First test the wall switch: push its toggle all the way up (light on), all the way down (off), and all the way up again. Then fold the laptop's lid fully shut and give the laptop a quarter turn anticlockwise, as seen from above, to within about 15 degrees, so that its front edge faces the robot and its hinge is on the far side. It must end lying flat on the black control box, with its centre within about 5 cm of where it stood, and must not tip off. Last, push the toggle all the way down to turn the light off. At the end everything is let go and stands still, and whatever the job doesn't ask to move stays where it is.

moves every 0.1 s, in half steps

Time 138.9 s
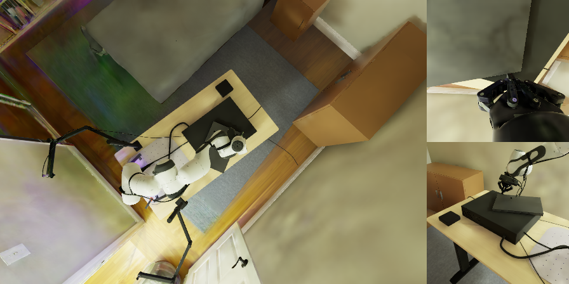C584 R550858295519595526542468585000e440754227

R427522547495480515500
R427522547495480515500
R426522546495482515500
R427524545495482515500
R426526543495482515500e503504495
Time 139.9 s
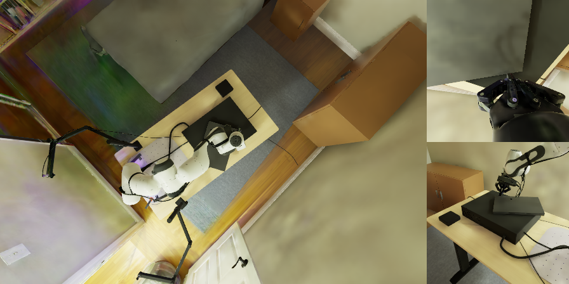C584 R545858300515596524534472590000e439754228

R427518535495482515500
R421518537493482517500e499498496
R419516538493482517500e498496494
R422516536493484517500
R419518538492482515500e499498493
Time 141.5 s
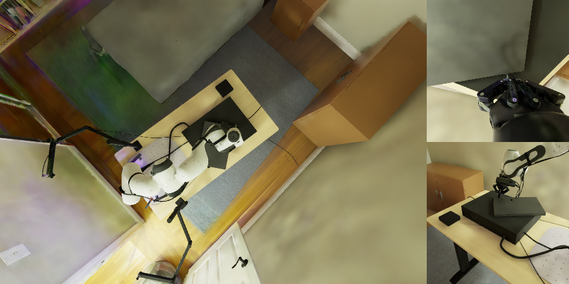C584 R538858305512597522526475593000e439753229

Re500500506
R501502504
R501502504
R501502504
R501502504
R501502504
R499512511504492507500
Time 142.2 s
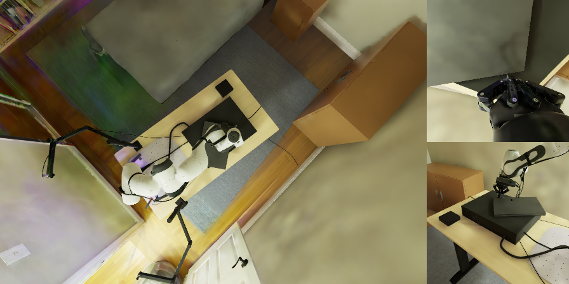C584 R538858305512597523526475593000e439753229

R499524520506484513500
R490524522505486512500
R479522524504490510500
R472512522504494507500
R466512525504494507500e503504492
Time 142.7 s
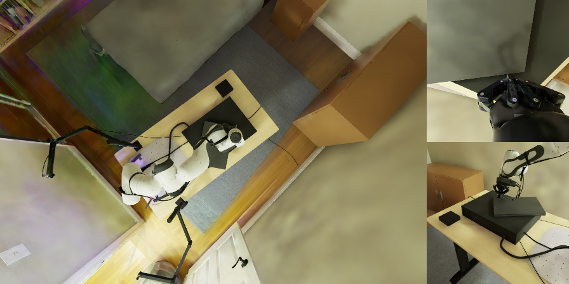C584 R539859305509597524522475594000e440754229

R460514527502494509500
R454514529502492509500
R450514533501490507500
R444512536499490508500
R439512537499488508500
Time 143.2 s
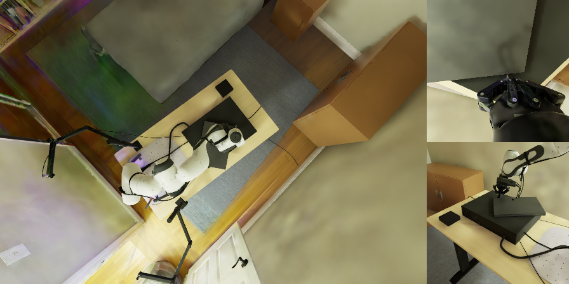C584 R538859306509597524520475595000e439754229

R435510541498488510500
R430508542498486510500
R431508536495488510500
R436510527494488508500
R437514523494488508500
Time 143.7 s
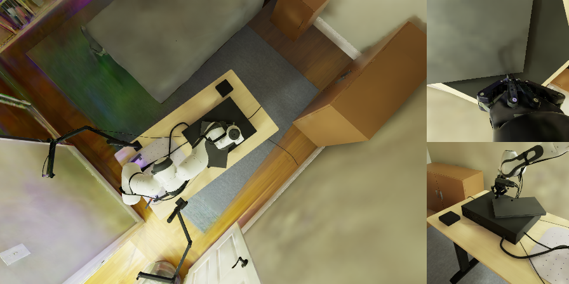C584 R534859310507597524516475596000e439754230

R439514519492488509500e499496493
R436516518492488509500e499496493
R435516517492488509500
R437516513492490509500
R440516510491490508500
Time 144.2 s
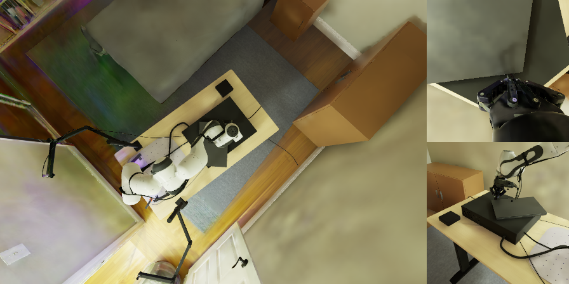C584 R531859313506597522511477597000e439754231

R438516509491490508500
R433516511491488511500
R427516513491488511500
R425516515491488511500
R424518513488488511500e496492493
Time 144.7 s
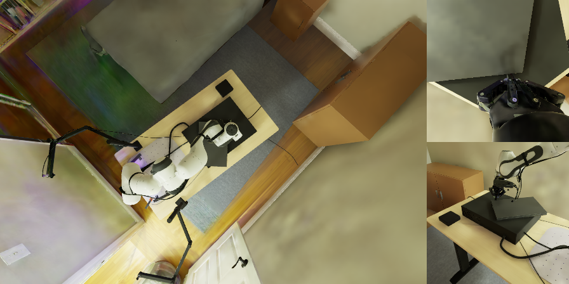C584 R530859314505598521507479597000e439754231

R420518514488486511500e496492493
R418518513488488511500
R426518509491490511500
R429516504491492511500
R429518504489492509500
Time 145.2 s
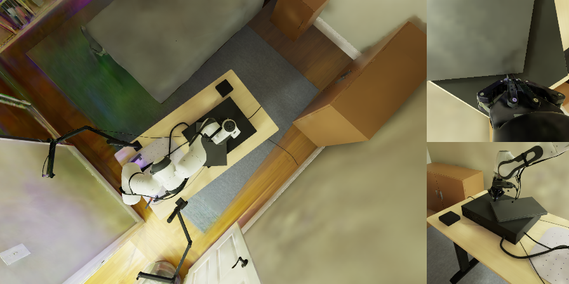C584 R526859317504598518501482598000e438753232

R426518503488492511500
R425518502488492511500
R423518503488490511500
R420522503488490511500e496490493
R416522504485488510500e495490491
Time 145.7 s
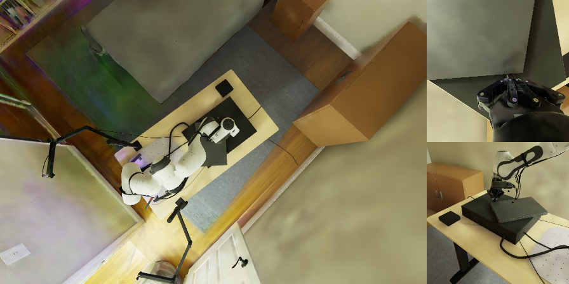C584 R523859318504599516497484599000e438753232

R415522503485490510500
R416524501488492511500
R422522499488494511500
R422522496488494511500
R418522497487492509500e495490491
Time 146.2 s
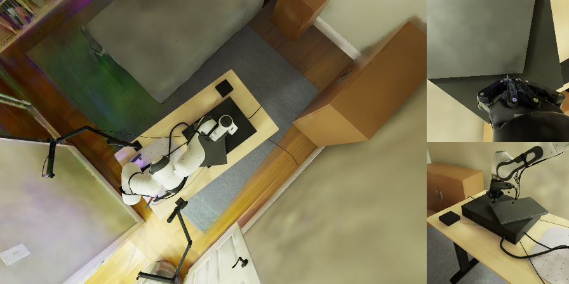C584 R520859320503599513492487599000e437752233

R414522498485490510500e493488492
R412520497485490510500
R411514495485490510500e491484489
R407512496484490512500e491482489
R410512494484490509500
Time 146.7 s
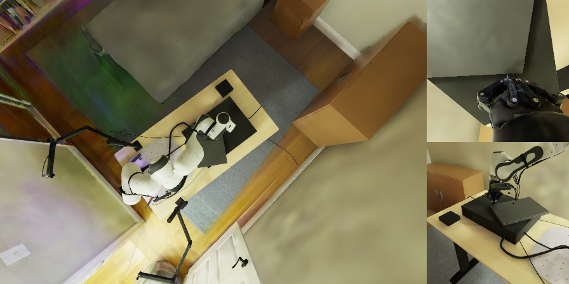C584 R516859322503599510487490599000e437752234

R424508489487494509500e493484485
R422508486487494509500e491482484
R424510486485494507500
R439510482487496506500
R449510478490500506500
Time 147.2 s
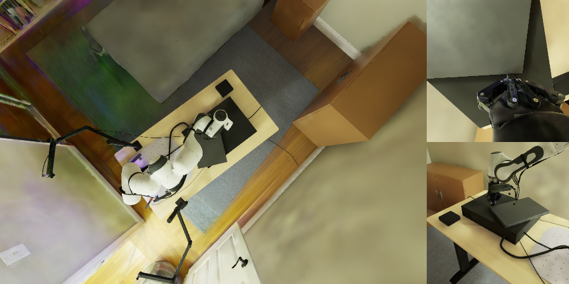C584 R510859323501600507483493598000e436751234

R453510477490500506500
R456510477491502505500
R456510477491502505500
R500500500500500500500
hold
R503500500
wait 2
Re501502502
Re501502502
hold
R517464501
R532428504
R516422478
R499426450
R480440425497500497500
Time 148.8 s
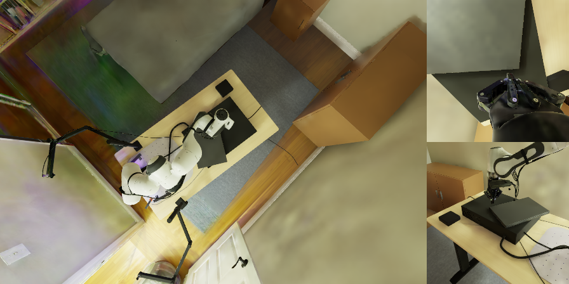C584 R511852322500600508482492598000e434748233

R463460405
R453472395496498498500
R449478396
R464480422500500494500
R466480424499500493500
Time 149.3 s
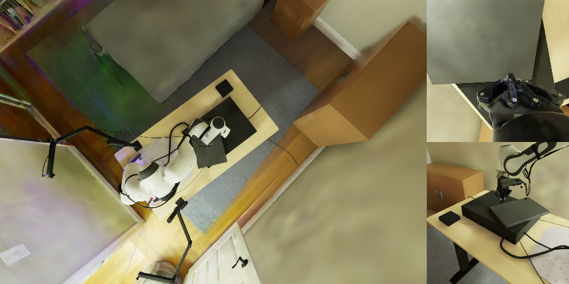C584 R502850307497600505482495598000e427738225

R463478424501498492500
R456478416501498492500
R469476431501498492500
R470476426499500490500
R466476424499500490500
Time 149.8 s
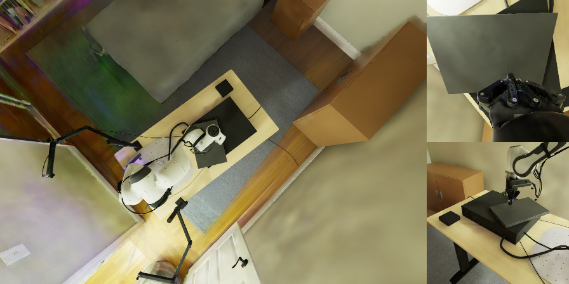C584 R494851295496600504482495598000e419731220

R462476417499498490500
R473476433499498490500
R472476429498498489500
R470476426498498489500
R463478418498498489500
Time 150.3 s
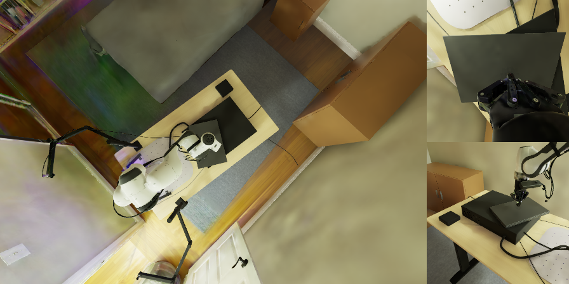C584 R486850283495600505482494598000e408724218

R476478433498498489500
R475478426495498488500
R471478424494498487500
R467478417494496487500
R481478432493496485500
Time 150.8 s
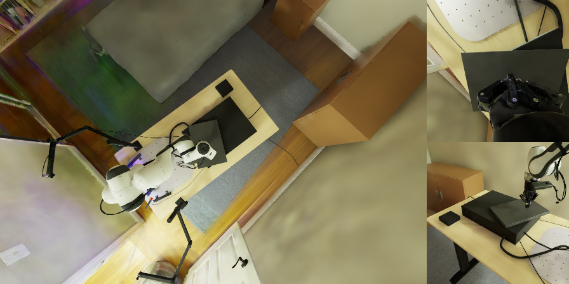C584 R478850272494600506482493598000e395719221

R480478425493496485500
R477480422493496485500
R471482412493496485500
R485482425490496485500
R484480424490496485500
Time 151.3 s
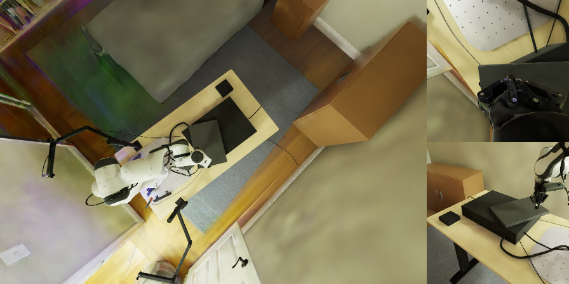C584 R470850259495600504482495598000e380716229

R478480426491496487500
R474482425492496488500
R479482436492496488500
R479488449494496490500
R481494463494494490500
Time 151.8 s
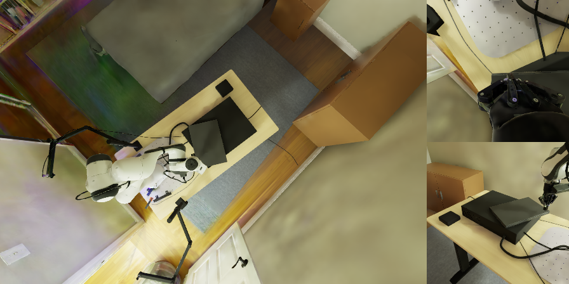C584 R463850248496600503482496598000e370716233

R482498470495494491500
R486500475495494491500
R494498478495496491500
R500498482495496491500
R502496485495496491500
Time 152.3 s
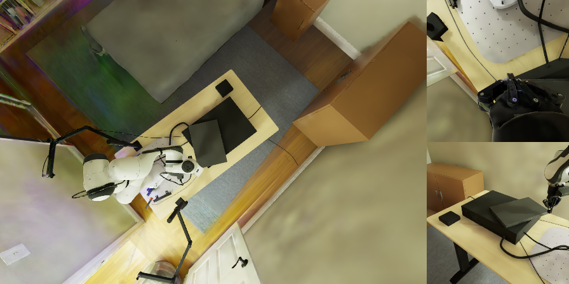C584 R458852244496600502482497598000e366717235

R504496486496496490500
R504496486496496490500
R504494486496494490500
R509492489495494491500
R513488494495496491500
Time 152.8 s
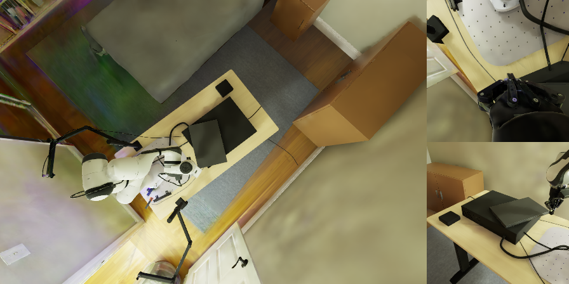C584 R456854242496600502481498598000e365717235

R517486496498496491500
R519486497498496491500
R519488497498496491500
R516488497496496493500
R514490498496496493500
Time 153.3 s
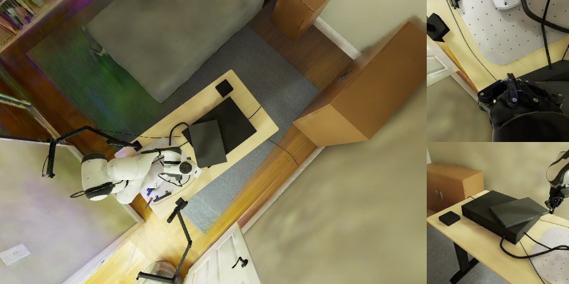C584 R457853242498600501481498598000e364717235

R509492498496496495500
R504496499
hold
hold
hold
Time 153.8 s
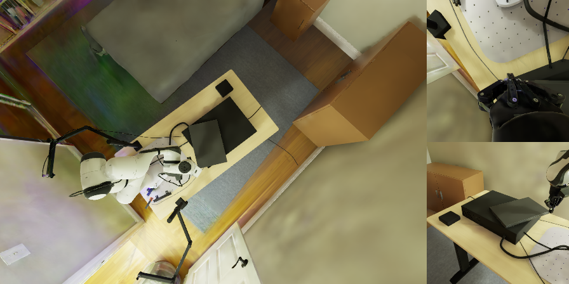C584 R458852242500600500479500598000e362717236

hold
R502502496
R502502496
R502500496
R502500496
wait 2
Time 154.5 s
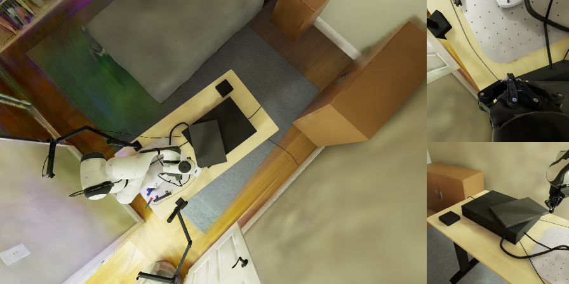C584 R458852242500600500479500598000e363717236

hold
hold
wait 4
R508518503
R515534502
R515534505
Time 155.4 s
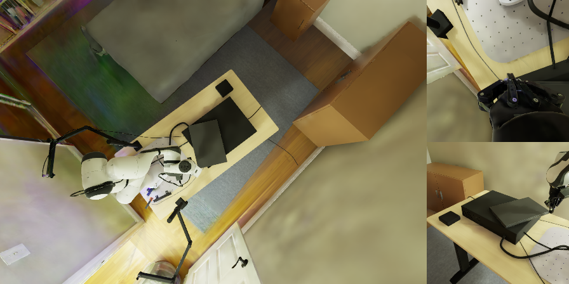C584 R459854241501600498479502598000e365717236

R511538506
R509536508
R515530511
R519526513
R523520514
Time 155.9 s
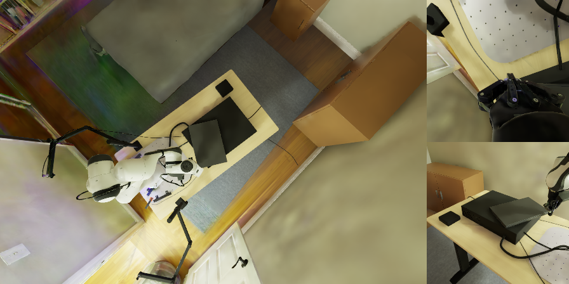C584 R460859241500600498479502598000e373716233

R524514516
R522510513
R522506513
R522504513
R522504513
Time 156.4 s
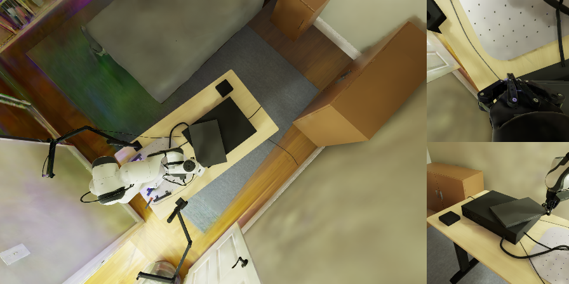C584 R463860242500600498479502598000e378716230

R518504511
R512504511
R508504509
R507502508
R507500508
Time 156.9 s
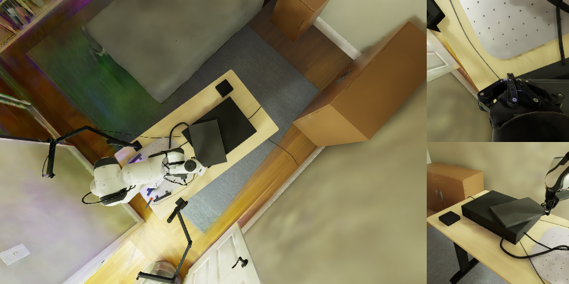C584 R464861242500600499479501598000e380716229

R508500506
R508500506
R508500506
R508498506
R507498505
R508496503
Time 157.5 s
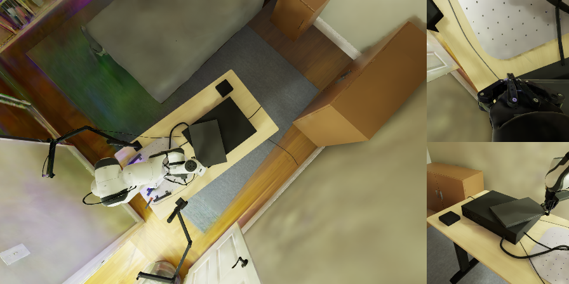C584 R464861243499600499479500598000e381716228

R508496503
R508496503
R517494507
R526492509
R531490508
R536488508
R542486509505498496500
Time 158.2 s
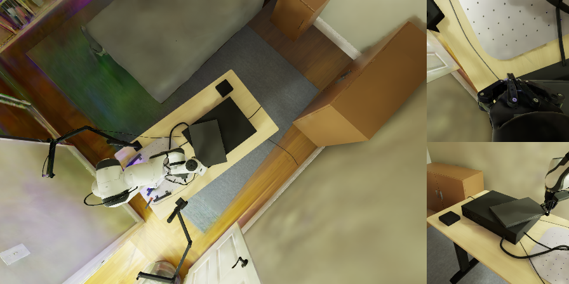C584 R464862243498600498479501598000e382716227

R546482507505496496500
R552480508505494493500
R556476507505494493500
R559476507505494493500
R558480508505492493500
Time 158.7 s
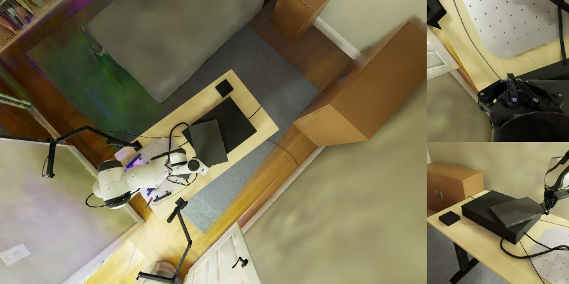C584 R467861242497600498476501597000e385716226

R558482508505492493500
R556488510505492493500
R559488510506494492500
R559486510506494492500
R559484513506494492500
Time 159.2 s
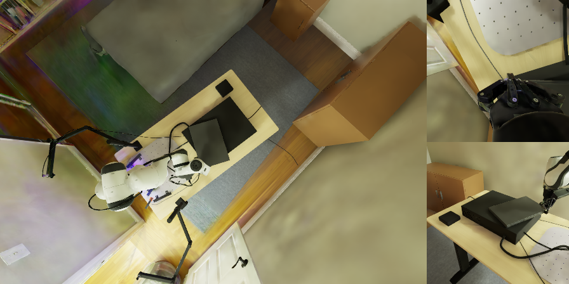C584 R470862242496600498472501596000e388717223

R559484513506494492500
R561482513506494492500
R560482514506494492500
R561486513506494492500
R560492514506494492500
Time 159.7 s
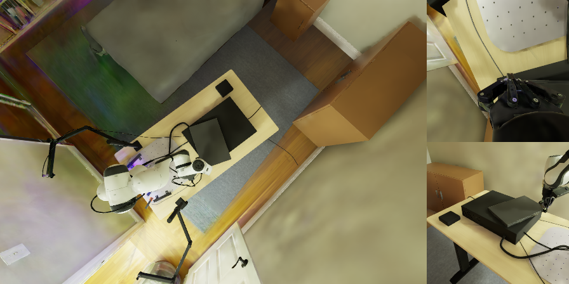C584 R473861241497600497467501595000e391717220

R557492514506494492500
R557488514506496492500
R558484515506496492500
R560482517506494492500
R563478517506492492500e524508482
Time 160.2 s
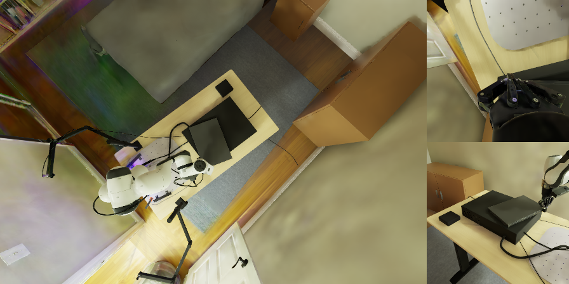C584 R475862241497600497465501594000e394718218

R567476519506492492500
R564480519508494493500
R561484518508492493500
R557486517508492493500
R555488518508492493500
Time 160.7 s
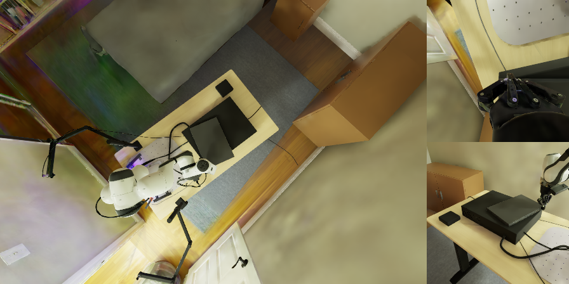C584 R480860241497600498462501593000e396719216

R555486518506490495500
R557486519506490495500
R555486521506490495500
R555486521508490493500
R554488522508490493500
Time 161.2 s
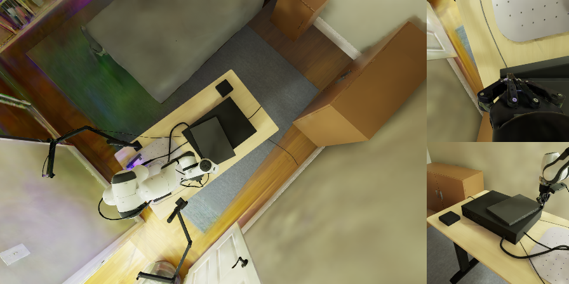C584 R484860241497600498459501591000e399720213

R554488522506488492500
R554488522505488493500
R552488523506488495500
R554488525506488495500
R554488525506488495500
